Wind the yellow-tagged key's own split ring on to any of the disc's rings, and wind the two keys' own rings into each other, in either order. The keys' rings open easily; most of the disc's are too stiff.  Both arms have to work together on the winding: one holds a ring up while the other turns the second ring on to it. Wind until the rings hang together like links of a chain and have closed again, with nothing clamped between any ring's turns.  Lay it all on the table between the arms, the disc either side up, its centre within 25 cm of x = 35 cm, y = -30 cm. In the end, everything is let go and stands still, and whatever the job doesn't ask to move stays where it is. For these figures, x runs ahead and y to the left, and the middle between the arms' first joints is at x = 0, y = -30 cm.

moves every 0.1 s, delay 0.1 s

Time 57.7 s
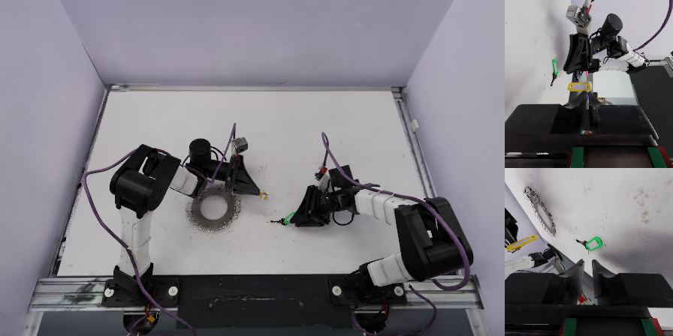C559 R530725344433574512572568484015 L503702357598505481504400493003

L498493500503502499498
L500494500503501499498
L501495501
L501495502
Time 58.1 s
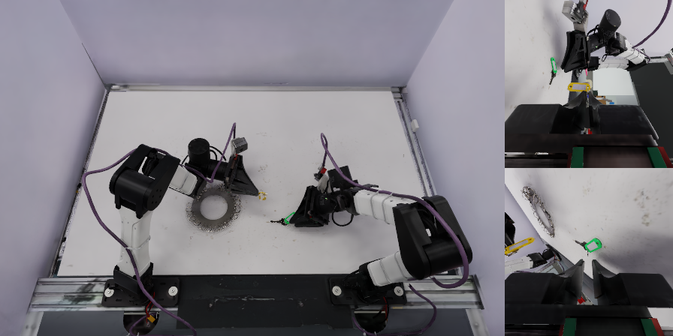C559 R529725344433574512572568484015 L502702356598504479503400492003

L501495502
L501495502
L501496502
L501496502
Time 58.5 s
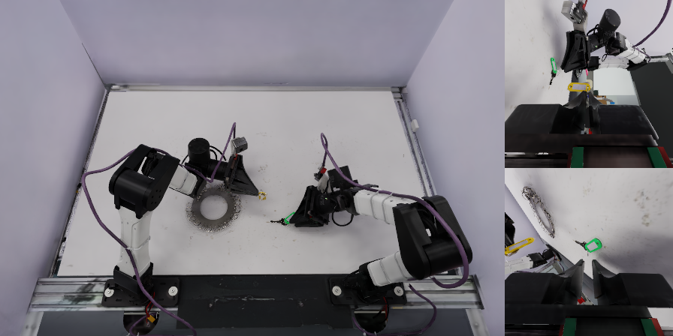C559 R529725344433574512572568484015 L502701356598504479502400491003

L501498502
hold
hold
hold
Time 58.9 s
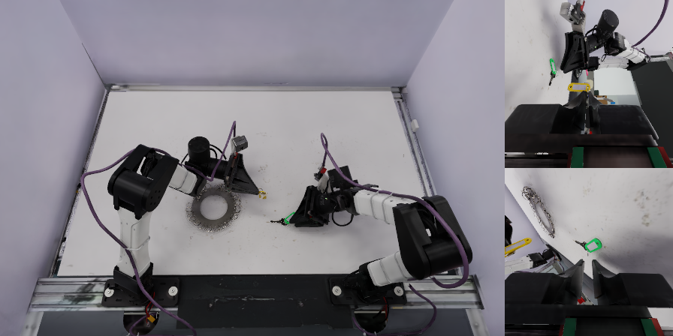C559 R529725344433574512572568484015 L502700357598504479502400490003

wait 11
R499500500500500500495
R498501500500500499495
R497501500
R496501501500499498500
